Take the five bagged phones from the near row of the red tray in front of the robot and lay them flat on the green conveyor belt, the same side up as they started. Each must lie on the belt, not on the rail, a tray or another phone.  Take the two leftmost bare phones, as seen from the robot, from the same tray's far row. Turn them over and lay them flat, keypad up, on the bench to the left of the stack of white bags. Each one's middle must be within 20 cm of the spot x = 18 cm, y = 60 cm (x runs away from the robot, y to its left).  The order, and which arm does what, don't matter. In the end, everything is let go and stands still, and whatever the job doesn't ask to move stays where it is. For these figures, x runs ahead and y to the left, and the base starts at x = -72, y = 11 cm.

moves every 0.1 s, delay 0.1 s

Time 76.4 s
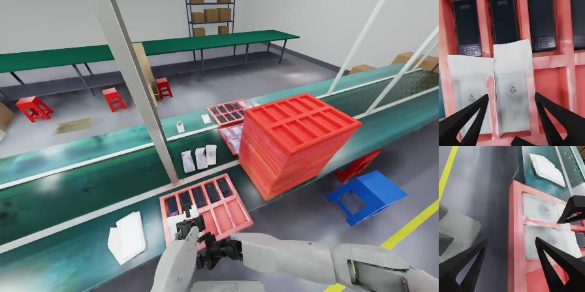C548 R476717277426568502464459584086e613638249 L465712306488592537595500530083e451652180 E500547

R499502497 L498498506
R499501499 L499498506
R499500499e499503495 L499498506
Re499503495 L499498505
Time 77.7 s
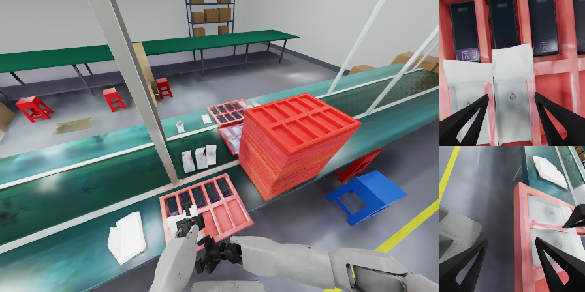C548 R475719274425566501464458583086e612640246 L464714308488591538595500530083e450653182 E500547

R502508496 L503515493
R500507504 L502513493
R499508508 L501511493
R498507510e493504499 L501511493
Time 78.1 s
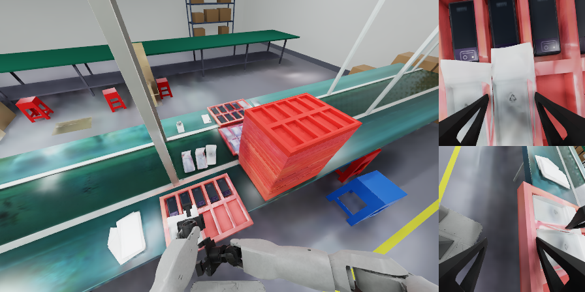C548 R475721273425566501464458584086e611641245 L464715308486591540595501530083e449652182 E500547

R497504510e494504499 L502511494
R498501511 L502510494
R499501511 L501511493
R500500513502501501500 L502511493
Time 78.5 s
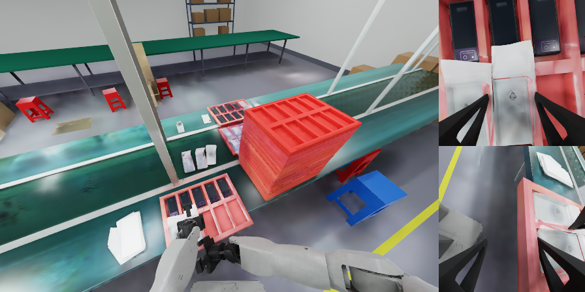C548 R474723274426567499462460583086e609641245 L464715308486591540595501530083e449652182 E500547

R500500514504501502500 L502511493
R500499513504501501500 L502511493
R500499513503502501500 L501511493
R500499512502502500500 L501511493
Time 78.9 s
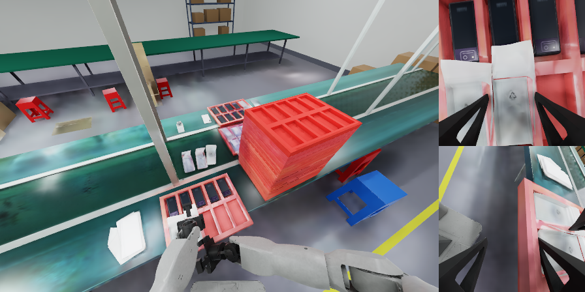C548 R474723275425566499462458582086e609641245 L464715309486591540595501530083e449652182 E500547

R500499512502502500500 L502511493
R500499512502502500500 L502511493
R500499512502502500500 L501511493
R500499512502502500500 L501511493
R500499512502502500500 L502511493
R500497513506502502500 L502511493
R501495514509502503500 L502511493
R500491516512503505500 L502511493
R499488516513503506500 L502511493
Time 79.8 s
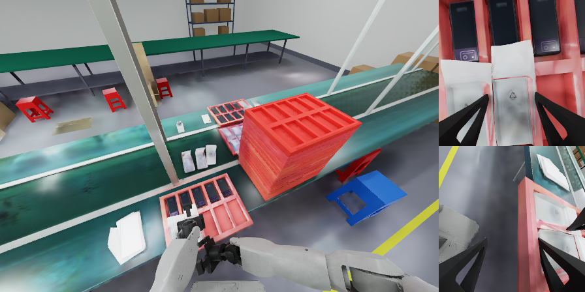C548 R475723275424564502462452579086e610641245 L464715309486591540595501530083e449652182 E500547

R498486517514502507500 L501511493
R499486517514502506500 L502511493
R499486516512503505500 L502511492498501498500
R500486516509503505500 L502511492497501498500
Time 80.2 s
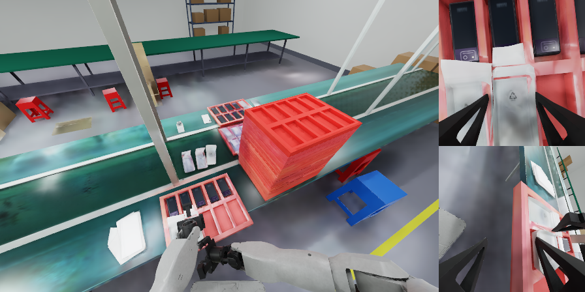C548 R474720276419557512466438571085e612641243 L464715309486590540595501530083e449652182 E500547

R500489514507503503500 L502511493497501499500
R501491513505502502500 L502511493
R501494512503502501500 L502511493
R501496511e500502498 L502511493
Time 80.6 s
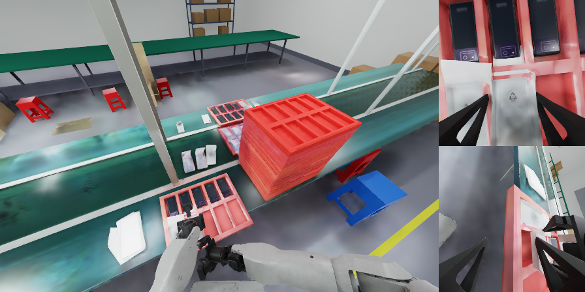C548 R473717278417553516470432567085e613641243 L464715309486590540596501529083e448652182 E500547

R501497510e500502497 L501509493
R501497510 L501508492
R501497510 L501506492498500498460
R501497510 L501505492498500498460
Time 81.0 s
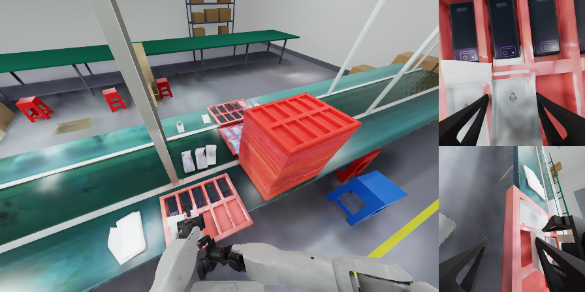C548 R473717278417553516470432566085e613641242 L464715309486590540596501530076e448652182 E500547

R502498506 L503504494498501498460
R503498501 L503504493498501500460
R502499501 L503504492498501500460
R501499502 L502504493498501500460
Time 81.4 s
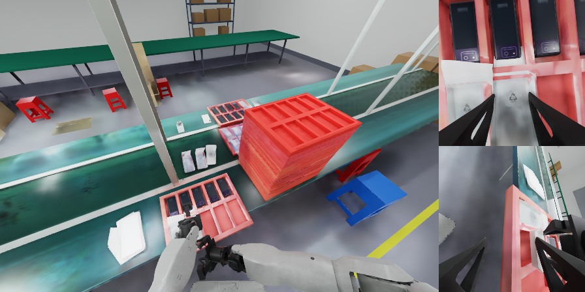C548 R473716278417553518471431566085e613641242 L464715309488591540596500530060e448652182 E500547

R501500502 L502505493
R501500502 L502505492
R501500502 L502505493
R501500502 L502505493
R501500502 L502504494
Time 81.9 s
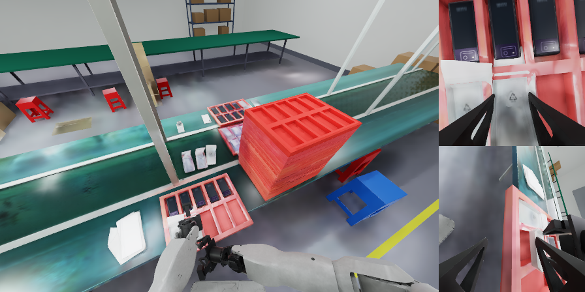C548 R473716278417553518471431566085e613641241 L464715309488591540596500529060e448652182 E500547

R501500502 L501504495
R500500502 L501504495
R500500503 L501503496
R500500503 L501503497
R500499503 L501503498
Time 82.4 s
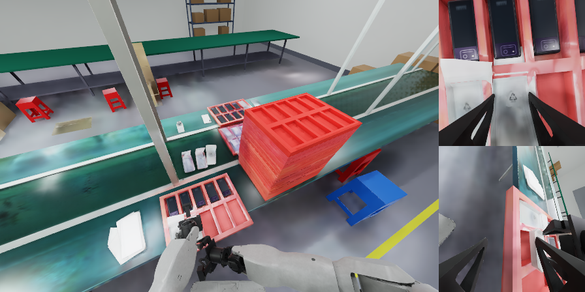C548 R473716277417553518471431566085e614641241 L464715308488591540596500529060e448652180 E500547

R500499503 L501503498
R504498497497501499500 L501486498503500500490
R508497492493500497500 L502469498507500502490
R508500494495501497500 L492458502510500503490
R508507498498501496500 L484455508511500502490
R508511500499501497500 L457468519507500501490e481498502
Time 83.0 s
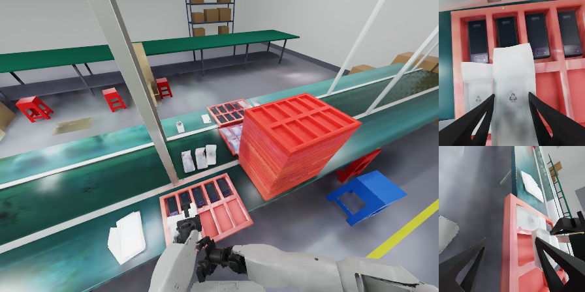C548 R473712275417553515471434569085e615640241 L463705307486587547596500529060e446651177 E500547

R507509498 L434483528503499501490e472500515
R487506487493498497500 L419491535502498502490
R469504478487497495500 L424490540503499502490
R450498479485498494500 L429486551504500502490
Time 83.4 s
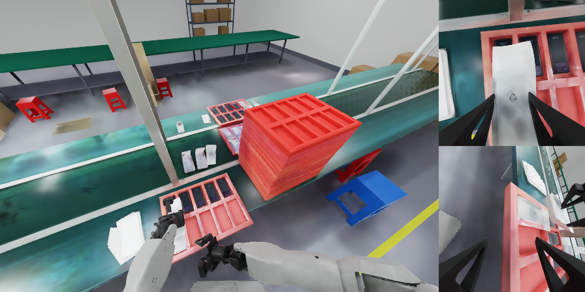C548 R475716278420559515469439573086e613641242 L441702313486587547596500529059e435649180 E500547

R439492478484498495500 L431487557504499502490e445491549
R450494481487499497500 L437488567506497503490e450490557
R466500482491499498500 L438489576509495504490e458490563
R489511480494498498500 L443489587510494504490e473493572
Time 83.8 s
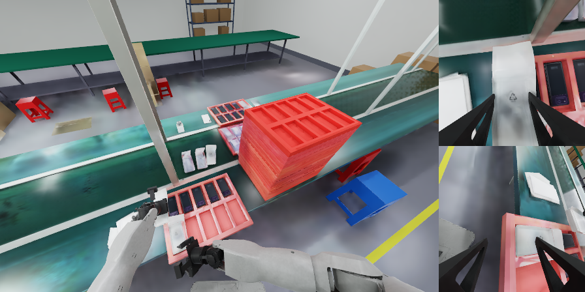C548 R453711272424564503466455582086e598646244 L416703331484586548595500530059e418646197 E500547

R504519480497498498500 L450488591510494504490e484494577
R506514482e502505487 L456489596510494503490e493493582
R504509486e501504490 L456491601511493503490e499490588
R501506486 L453493602511493503490e503487591
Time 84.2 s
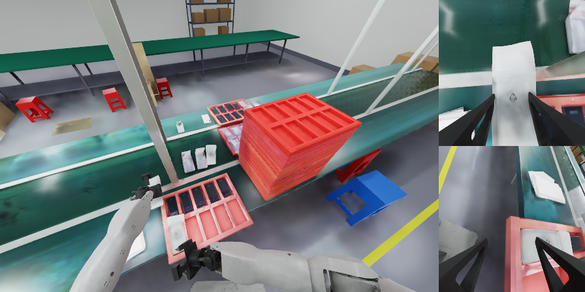C548 R455716268425566502465458584086e596647243 L405705353480583552594501535059e413644217 E500547

R499503490 L451494604511493504490e508483595
R499502493 L454497597510494503490e511480592
R500503493 L458499591508495502490e514477591
R500503494 L463503584507497502490e516475588
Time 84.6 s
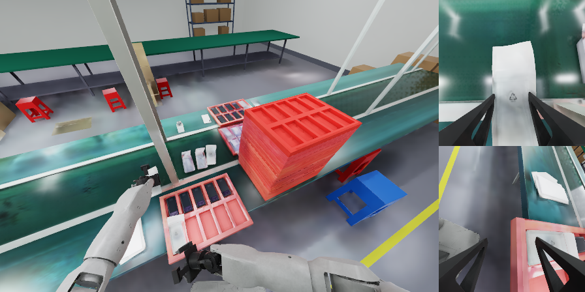C548 R455716267425566501464458584086e596647242 L393709371475580555592501540059e415641236 E500547

R500502496 L469505578506498501490e520472587
R500502497 L477506564505499501490e520474574
L482506551505499501490e519477562
L488503539505499501490e516482547
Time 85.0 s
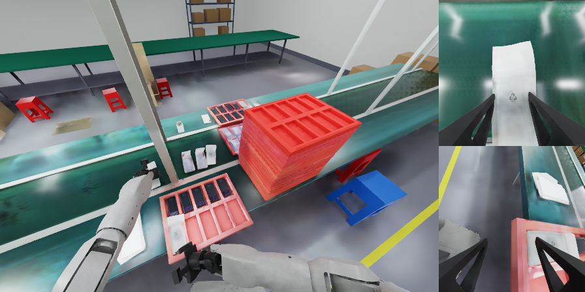C548 R455716267425566501464458583086e596647242 L387715384474579556591501541059e418637251 E500547

L494500528504499500490e513487534
L499497520504500500490
L501496518504500500490
L501496516504500500490
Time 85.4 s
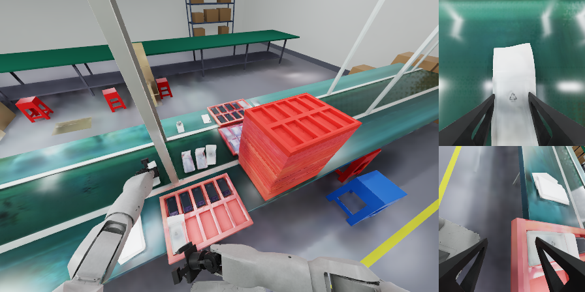C548 R455716267425566501464458583086e596647242 L384721389473579556591501542059e423633262 E500547

L502494516504500500490
L502495513503501500490
L502496511
R500500500 L500500500500500500490
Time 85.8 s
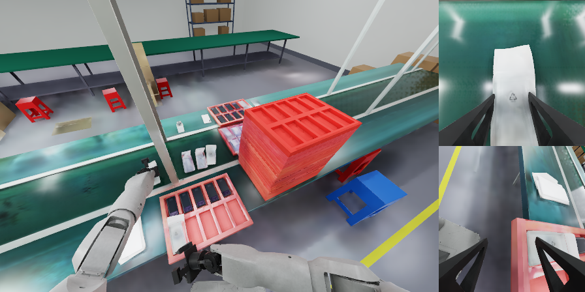C548 R455716267425566501464458583086e596647242 L384721390473578557591501542059e424632264 E500547

L500500500
L501495504
L499492505
L498493504
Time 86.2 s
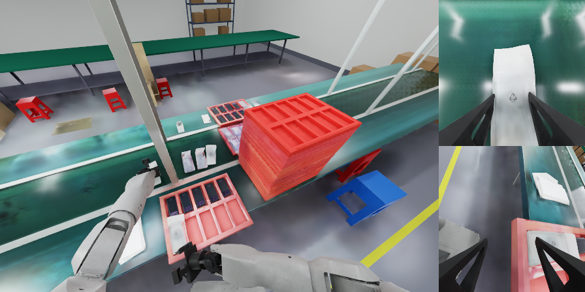C548 R455716267425566500464458583086e596647242 L385721390473578556591501542060e424632264 E500547

L499495505
L497495505
L497494505
L497490513505501501490
R500502500 L497489520508501501490
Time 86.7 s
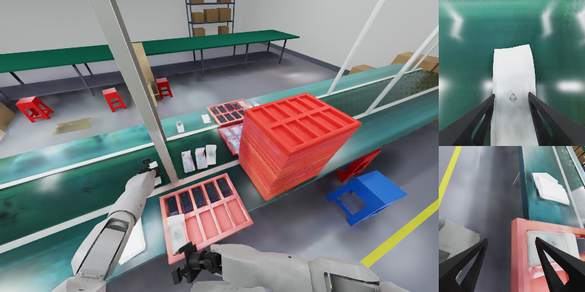C548 R455716267425566500464458583086e596647242 L386721390473578556591501542059e424632264 E500547

R500502500 L498490517506501500522
L498490513503500500522
L500491510502500500520
L501490510502500501505
